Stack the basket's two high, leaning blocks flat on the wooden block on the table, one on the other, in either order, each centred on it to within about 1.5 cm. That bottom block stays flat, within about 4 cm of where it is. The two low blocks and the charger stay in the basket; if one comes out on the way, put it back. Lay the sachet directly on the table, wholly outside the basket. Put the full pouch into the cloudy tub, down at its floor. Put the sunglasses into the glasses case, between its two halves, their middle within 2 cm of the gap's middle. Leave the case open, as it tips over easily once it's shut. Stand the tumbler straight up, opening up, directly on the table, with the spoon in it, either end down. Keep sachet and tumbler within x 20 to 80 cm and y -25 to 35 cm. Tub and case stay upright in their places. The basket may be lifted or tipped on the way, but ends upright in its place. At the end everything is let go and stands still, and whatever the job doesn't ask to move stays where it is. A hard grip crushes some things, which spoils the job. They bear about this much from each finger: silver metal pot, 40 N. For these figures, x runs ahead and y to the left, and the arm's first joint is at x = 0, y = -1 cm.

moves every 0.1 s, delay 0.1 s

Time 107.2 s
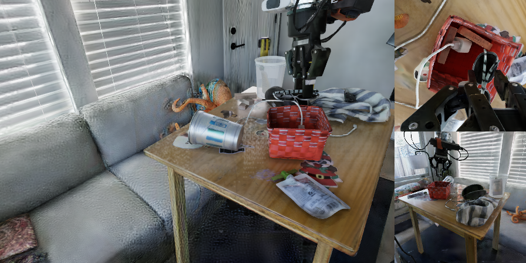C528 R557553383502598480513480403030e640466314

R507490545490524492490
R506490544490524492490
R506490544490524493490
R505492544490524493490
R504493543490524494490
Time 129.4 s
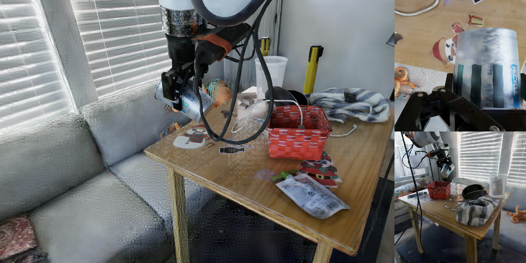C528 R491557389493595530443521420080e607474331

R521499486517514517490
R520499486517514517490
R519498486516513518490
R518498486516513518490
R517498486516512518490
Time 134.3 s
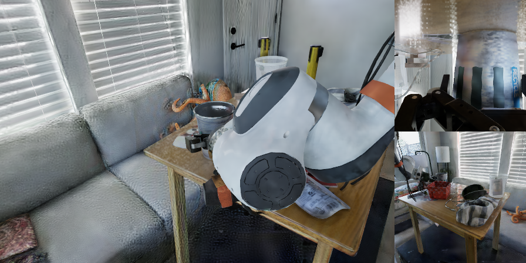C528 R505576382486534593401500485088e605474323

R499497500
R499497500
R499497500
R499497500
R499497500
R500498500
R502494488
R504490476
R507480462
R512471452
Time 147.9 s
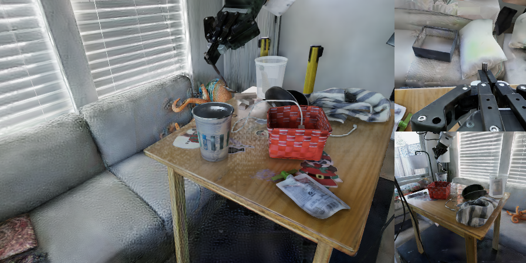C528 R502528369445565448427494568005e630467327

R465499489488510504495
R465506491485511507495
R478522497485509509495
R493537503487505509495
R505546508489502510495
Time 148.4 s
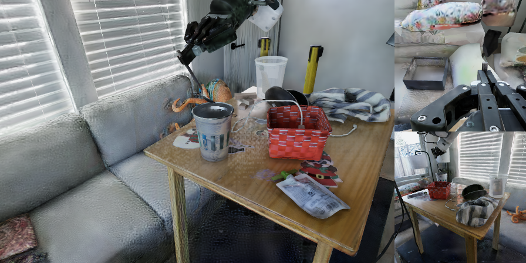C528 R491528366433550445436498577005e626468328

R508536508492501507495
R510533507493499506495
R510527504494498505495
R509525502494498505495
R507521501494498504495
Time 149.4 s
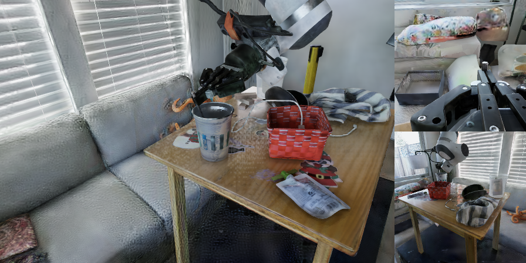C528 R495549371425534443439498579005e619470333

R501507497497498500495
R501508497497498500495
R501509497497498500495
R501509497498498500495
R501506497498498500495
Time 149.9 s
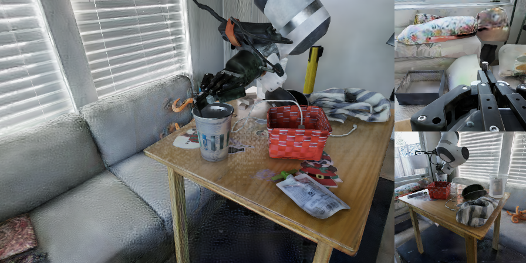C528 R496552371425534443439498579005e618471334

R501503497498498500495
R501501497497498500495
R501500497497498500495
R500500497
hold
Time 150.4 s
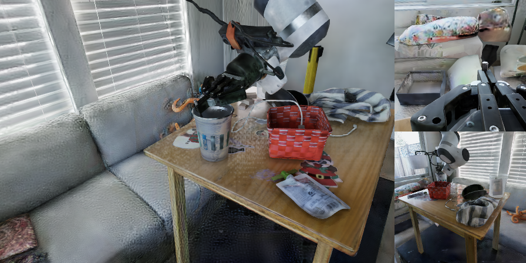C528 R496554371426533442438499578005e617471334

R498500499
R498500499
R497499500
R497499500
R498499500
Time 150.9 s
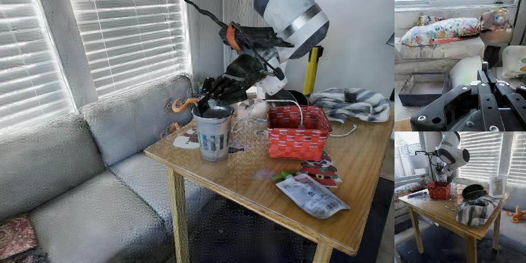C528 R496554370426532441437500578005e616471334

hold
hold
hold
hold
R500500501500500499514
R500500500500500499513
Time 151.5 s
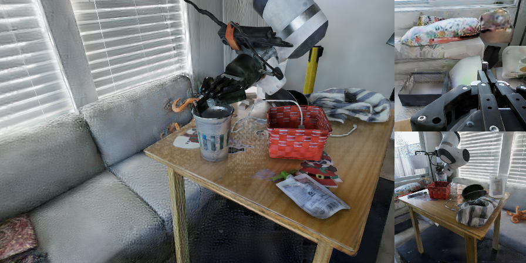C528 R496554370426532441437500578005e616472334

R500500500500500500513
hold
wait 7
R505492504
R510484507
R516473511
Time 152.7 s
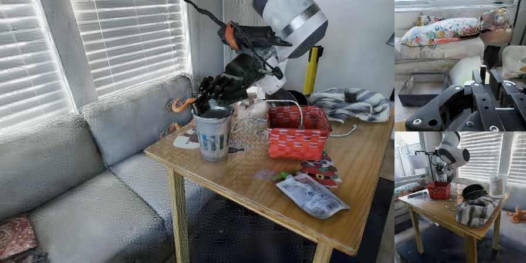C528 R496553371426532441437500578018e617471334

R522464514
R527454516
R530447517
R528450514
R526456511
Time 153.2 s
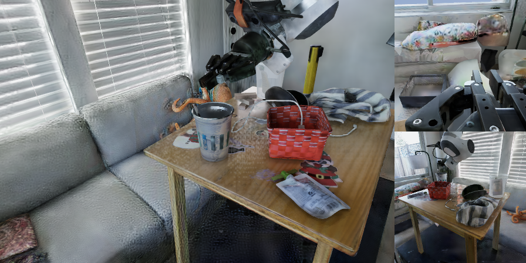C528 R501540377426531441438499578018e622470334

R518473505
R512487501
R508496498
R506500498
R506500498
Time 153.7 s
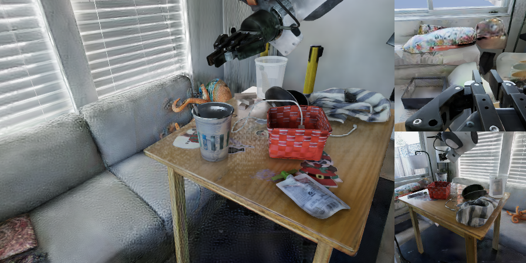C528 R506531380425531441438499578018e627468332

R505499499
R504498499
R502497499
R501498499
hold
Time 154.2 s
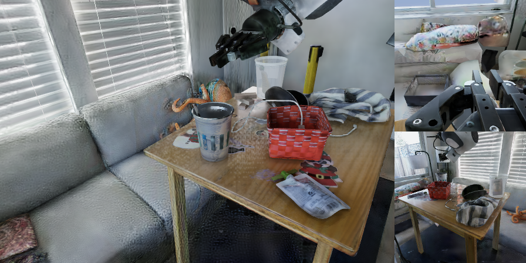C528 R507531380426532441437500578018e627468332

hold
hold
hold
hold
hold
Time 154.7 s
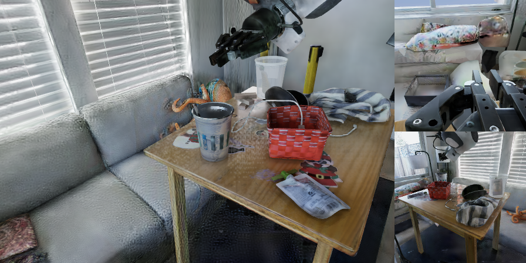C528 R507531379426532440437500578018e628468332

hold
hold
hold
hold
hold
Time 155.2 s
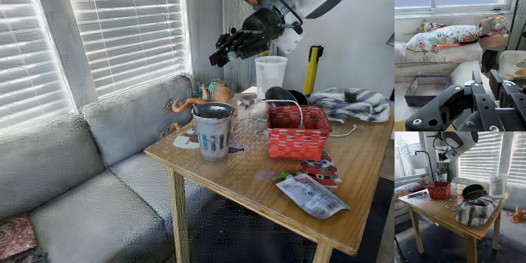C528 R507531379427532440437500578018e628468332

hold
hold
hold
hold
hold
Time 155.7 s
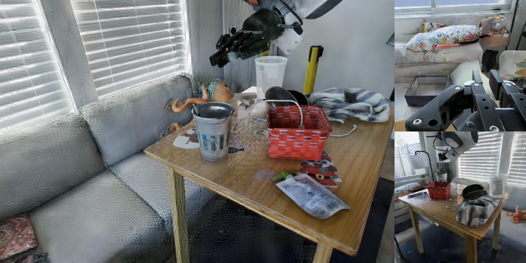C528 R507531379427532440437500578018e628468332

done
